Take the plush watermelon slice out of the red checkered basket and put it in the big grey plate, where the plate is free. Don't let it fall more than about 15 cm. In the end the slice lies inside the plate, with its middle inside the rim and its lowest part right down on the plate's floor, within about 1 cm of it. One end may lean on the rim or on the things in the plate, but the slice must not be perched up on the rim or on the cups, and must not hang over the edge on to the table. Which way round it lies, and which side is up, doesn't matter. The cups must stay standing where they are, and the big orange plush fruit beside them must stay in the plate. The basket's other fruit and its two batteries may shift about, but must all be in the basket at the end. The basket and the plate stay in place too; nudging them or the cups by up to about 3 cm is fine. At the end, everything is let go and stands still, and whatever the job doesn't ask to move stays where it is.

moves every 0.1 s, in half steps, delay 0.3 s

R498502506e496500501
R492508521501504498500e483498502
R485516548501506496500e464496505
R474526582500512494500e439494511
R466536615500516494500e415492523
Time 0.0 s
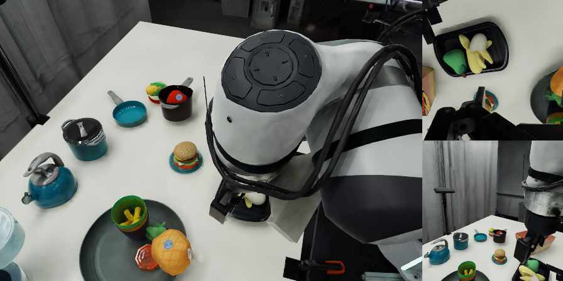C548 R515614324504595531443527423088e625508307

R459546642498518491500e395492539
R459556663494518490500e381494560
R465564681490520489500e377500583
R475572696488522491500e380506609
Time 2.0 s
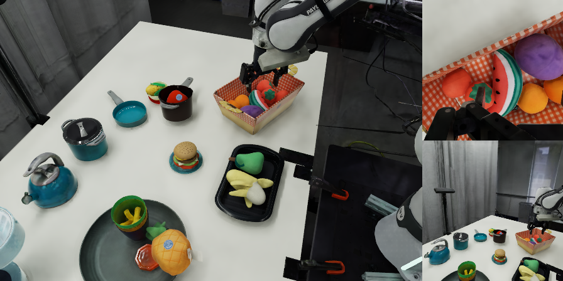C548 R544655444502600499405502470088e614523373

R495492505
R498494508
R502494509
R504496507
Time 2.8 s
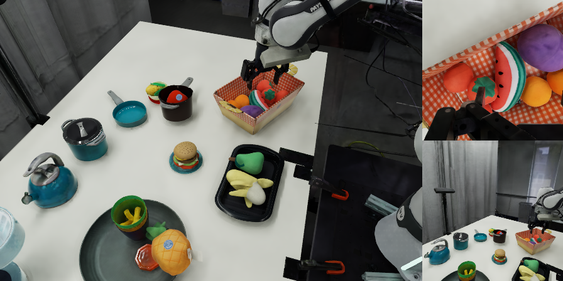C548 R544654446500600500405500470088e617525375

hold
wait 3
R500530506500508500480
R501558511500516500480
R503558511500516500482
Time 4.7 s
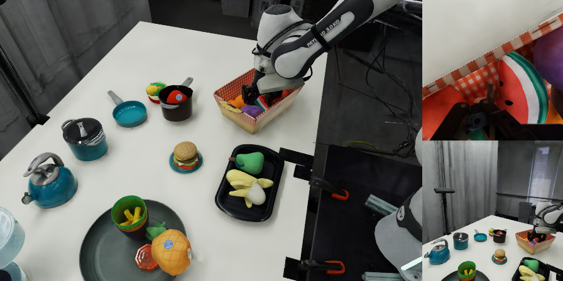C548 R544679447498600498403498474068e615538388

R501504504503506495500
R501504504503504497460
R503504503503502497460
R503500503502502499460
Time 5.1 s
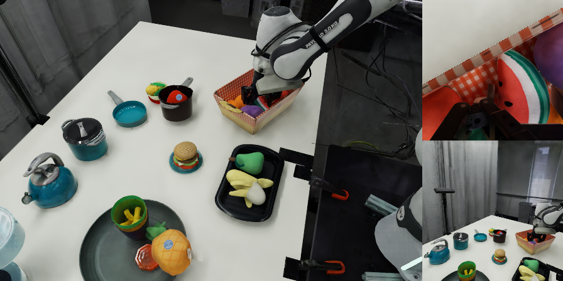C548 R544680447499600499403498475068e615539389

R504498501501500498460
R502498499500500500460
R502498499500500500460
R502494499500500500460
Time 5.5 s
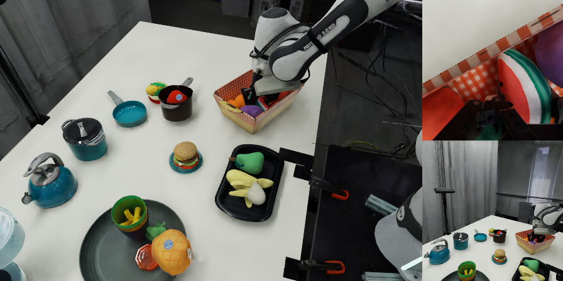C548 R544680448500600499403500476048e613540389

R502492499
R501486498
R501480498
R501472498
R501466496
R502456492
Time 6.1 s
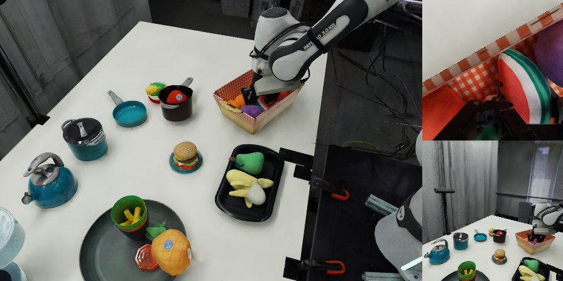C548 R544680448500600500403500476048e613539389

R501446490
R504432485
R509418482
R510400476494498498490
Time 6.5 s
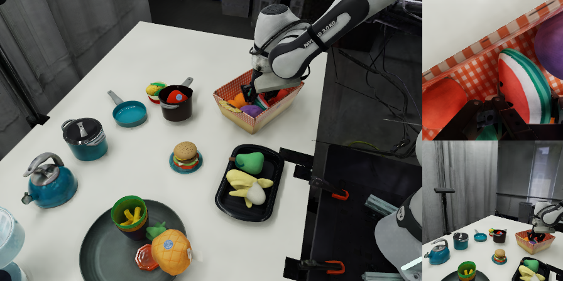C548 R543677450500600502403500476047e613537387

R513384473494498498490
R508386453492496498490
R506392431492496498490
R506424421492496498490
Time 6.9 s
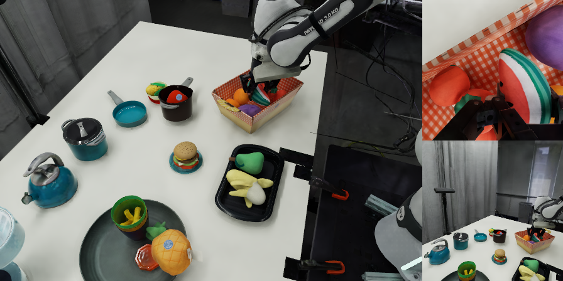C548 R542665451499600503402500478047e614532382

R508454423493496496490
R514476431493496496490
R513488441493496496490
R513490452494498498490
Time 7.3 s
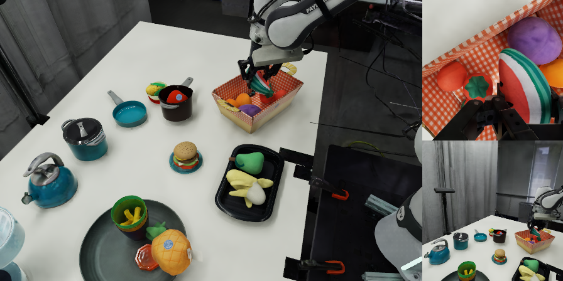C548 R539652445499600503402499478047e615524375

R511488457494498500490
R510486461
R508486463
R507486467
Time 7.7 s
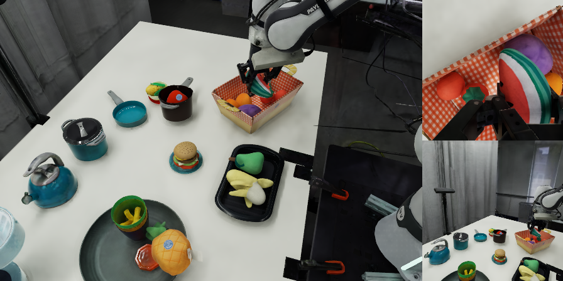C548 R539651440500600502403501476047e614522371

R508488471
R509490475
R509490480
R509490482
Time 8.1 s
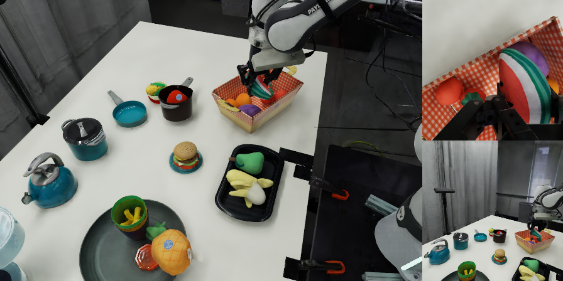C548 R538651437500600501403501476047e614521370

R508490484
R507490483
R507492487
R506494491
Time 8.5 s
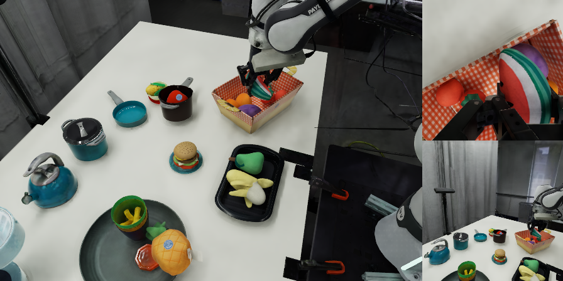C548 R538650436500600501403500477047e614520369

R503496495
hold
hold
hold
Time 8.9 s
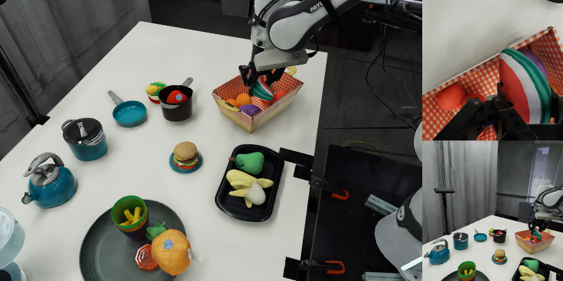C548 R540649434500600499403500477047e614519367

R497502503
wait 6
R494502500e497504505
R479500494e490504506
R454498486500498500490e479506509
R422496473500496500490e466510512
R393496459498494499490e451514514
R367494447498494499490e438516515
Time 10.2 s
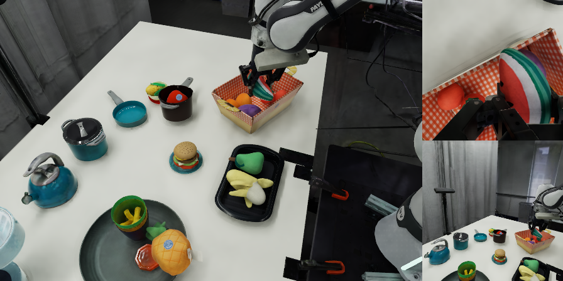C548 R538649434500600500403500475047e613519367

R351494430496494499490e428520514
R341496413496492499490e418524512
R333496396495492497490e410526505
R330498377495490495490e401528499
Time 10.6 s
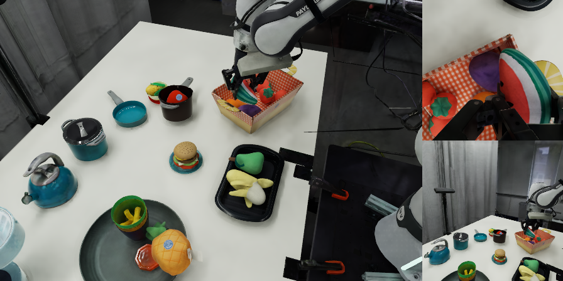C548 R520648426497600501405498469047e606520367

R327500357495490495490e393530491
R329502339496490493490e390532479
R336504322496490493490e386534468
R347504309496488493490e387536458
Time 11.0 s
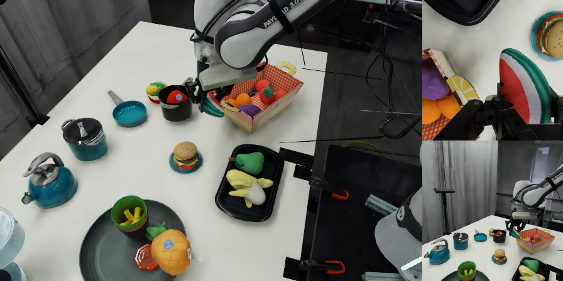C548 R494646407496600500408496461047e593522365

R361506298498488491490e390536448
R375508291498488491490e394538439
R392510288501490490490e400538430
R409510288501490490490e408538424
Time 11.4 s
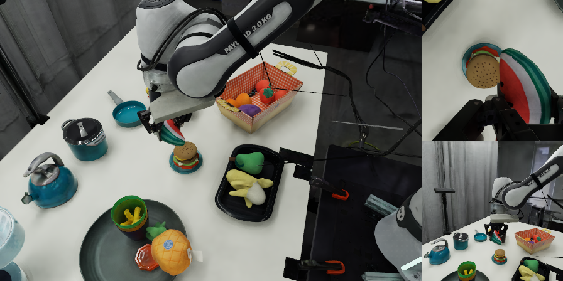C548 R469644376496600498412496452047e578525358

R426512294503490490490e419536423
R443512307502492492490e430536422
R457514325502494492490e439534426
R471514350504496493490e448532431
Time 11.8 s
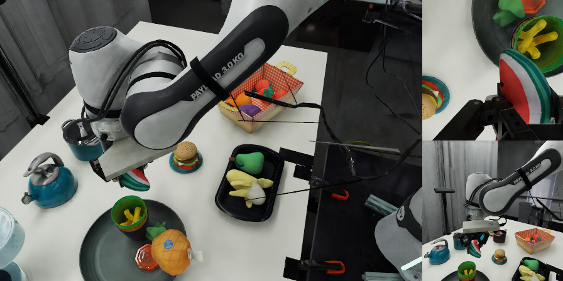C548 R455643345497600498417496445047e567528349

R481516377504496491490e456530441
R489516408504498491490e465526454
R492516442503502490490e471524468
R496518476502504492490e478520482
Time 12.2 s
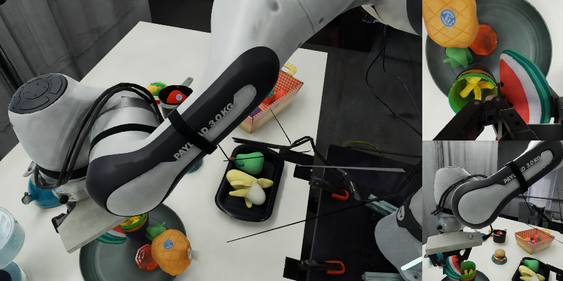C548 R448642313497600498421496438047e560531337

R499518498502506492490
R502520507502506492490
R505520505502506492490
R506518502502506492490
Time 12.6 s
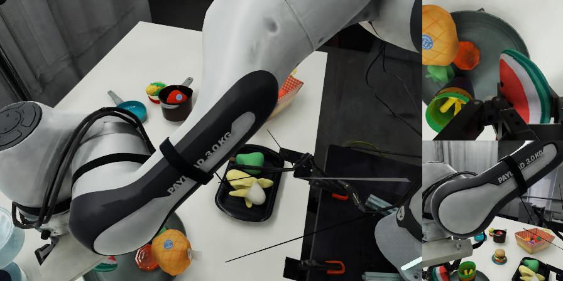C548 R446642306497600498423497437047e558532332

R505518497502506492490
R503516497502504492490
R501510496501504496490
R499506498
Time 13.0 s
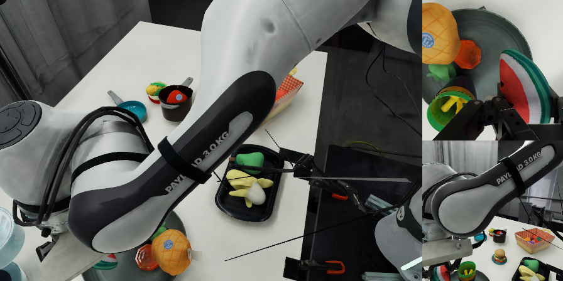C548 R447643307498600499422498437047e557532332

hold
R501498502
R501496502
R501496502
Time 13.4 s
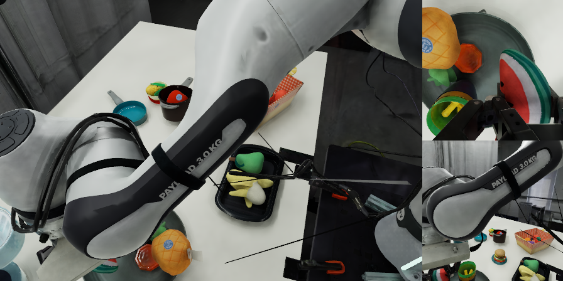C548 R447645306500600499421500439047e556534332

R504498501
R504498501
R504498501
R504498501
R504498501
R494510509500512500490
R484520514500524500490
R479550515500524500490
R475576510500518500490
R472590503500512500490
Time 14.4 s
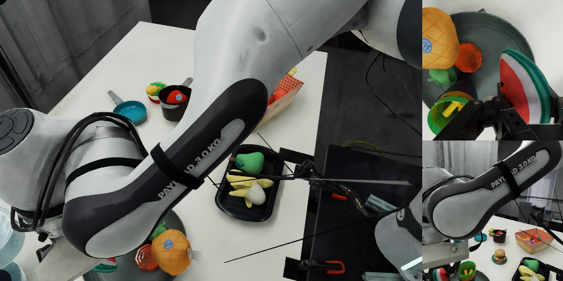C548 R446645307500600500418500443047e555535332

R475602500499508502490
R481606501
R484602504
R486580505502498507490
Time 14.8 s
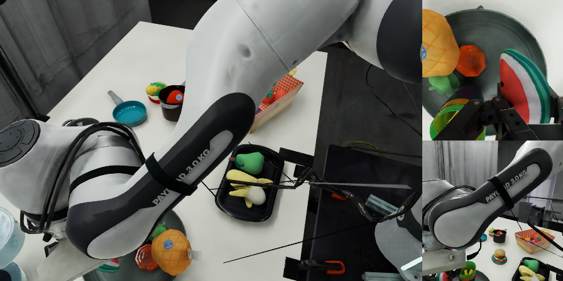C548 R446655309503600500413502450047e552539332

R488568505502498507490
R488558505502498507490
R491552504502498507490
R491546504502498507490
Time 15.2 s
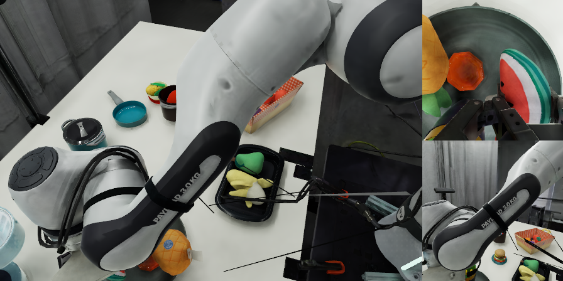C548 R447668310503600499413502451047e548544333

R493542502502498507490
R493536502502498507490
R493532502505496505490
R494532500505496505490
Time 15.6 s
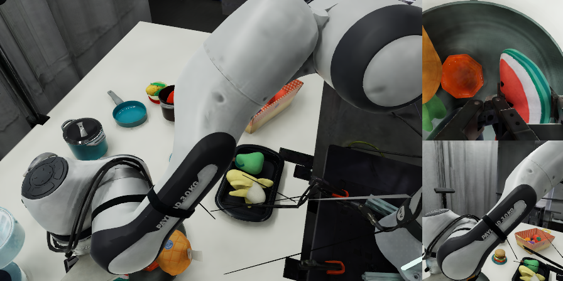C548 R447674310503600498412502452047e546547333

R492530500503498505490
R492532500502498507490
R489526501502498507490
R489522501502498507490
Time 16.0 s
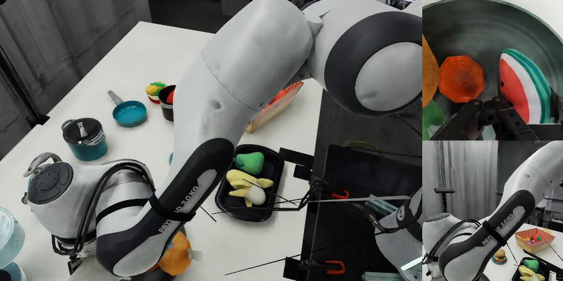C548 R448677310503600499413502451047e545549333

R490516499503496505490
R490512499503496505490
R490512499503496505490
R490512499503496505490
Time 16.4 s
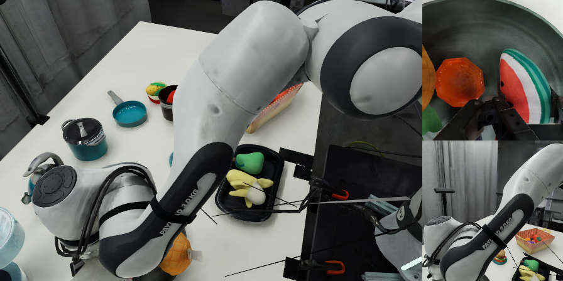C548 R448679311503600498412502452047e545550333

R490510499503498505490
R494508498
R496504499
hold
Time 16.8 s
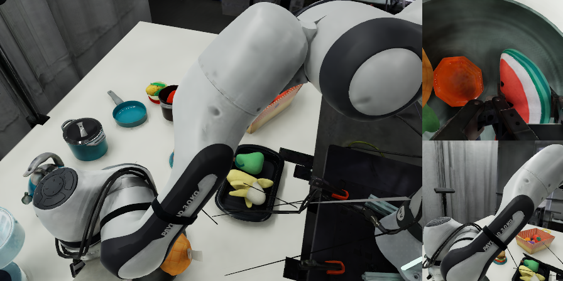C548 R447680311501600499413501450047e545550333

hold
hold
R498498501500500500522
R499496502500500500522
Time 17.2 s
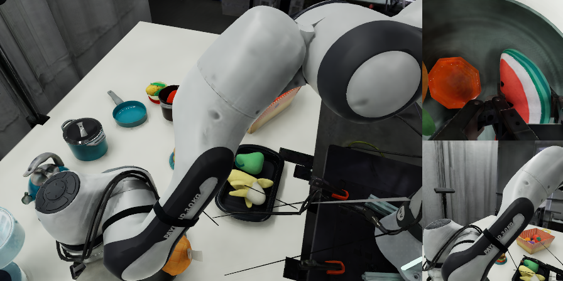C548 R446680310501600500413500450047e544551333

R500498500500500500522
R500498500500500500515
R502498501500500500506
hold
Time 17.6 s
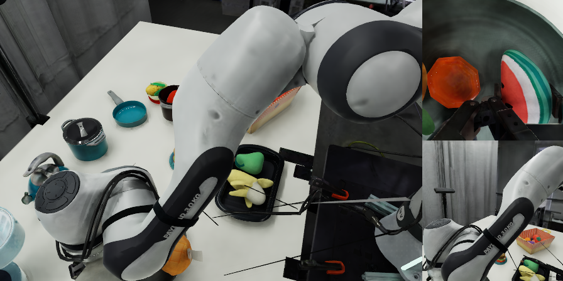C548 R446680311500600500413500450063e544551333

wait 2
R502472501
R502444501
R502412501
R505390497
R512364493499500496519
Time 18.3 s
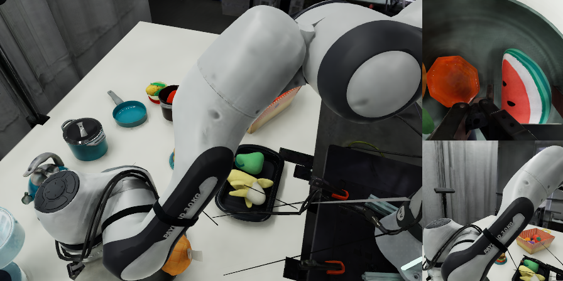C548 R445679311499600500413499451069e545549333

R515346490496500493519
R520356489496500493517
R519374491494500492507
R522420493494498492500
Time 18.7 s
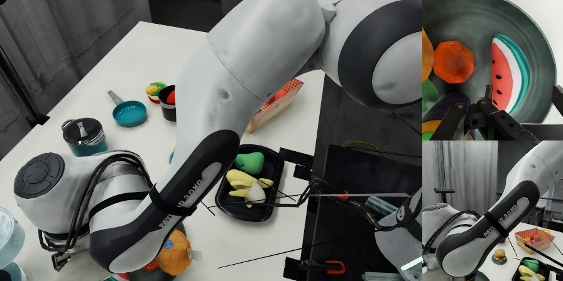C548 R442662311497600502413498451081e549543332

R522460493492496492500
R522488495492496492500
R522500493492496492500
R522500493492496492500
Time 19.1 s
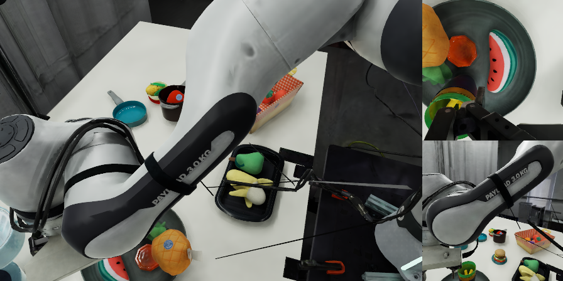C548 R442646310497600503412499452088e553536331

R520500493492496492500
R518500494493496494500
R511500497495496497500
R507500498
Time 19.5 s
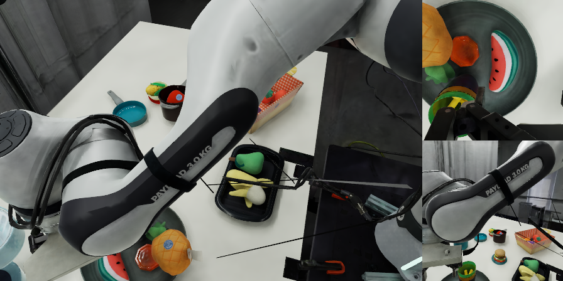C548 R443646310499600502412500452088e554536331

R505500497
hold
hold
hold
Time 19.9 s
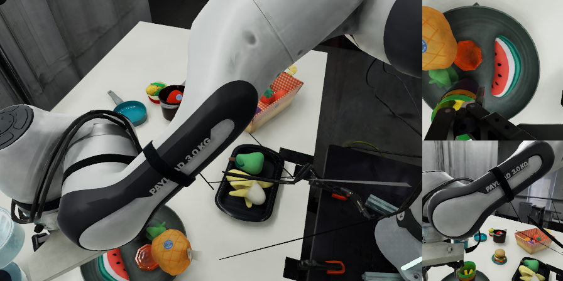C548 R444647310500600499413500450088e554536332

hold
hold
hold
hold
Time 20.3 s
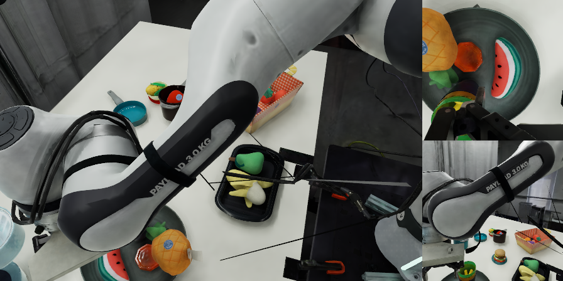C548 R445647309500600499413500450088e554536332

hold
hold
hold
hold
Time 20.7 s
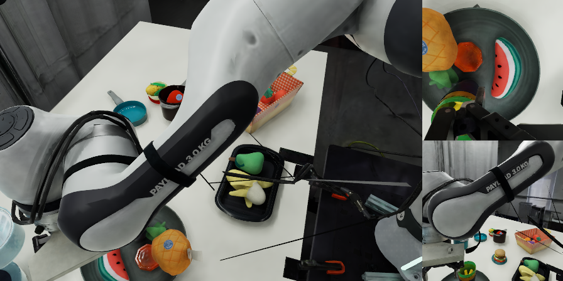C548 R445647309500600499413500450088e554536332

hold
hold
hold
hold
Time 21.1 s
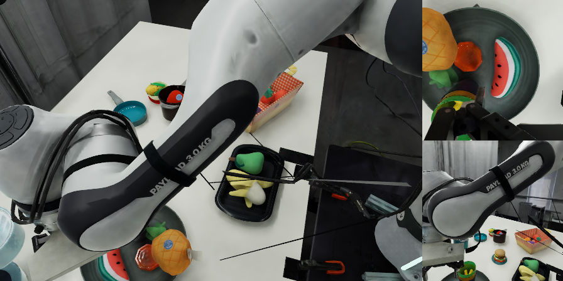C548 R445646309500600499413500450088e554535332

done
